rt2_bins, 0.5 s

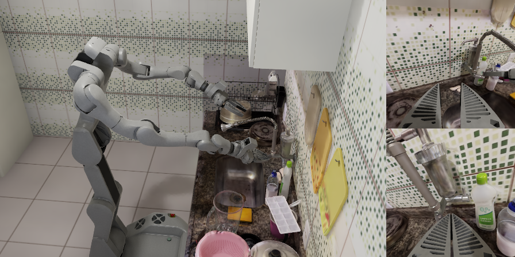R 825 14 197, 80 36 -48, 23 -92 -31, 0. L 687 263 317, 86 -28 -42, -31 -95 1, 46. Camera 614 -1548 1431, -9 82 -56, 99 11 0

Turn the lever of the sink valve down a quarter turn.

0 130 129 127 128 128 128 253 128 128 128 128 128 128 154
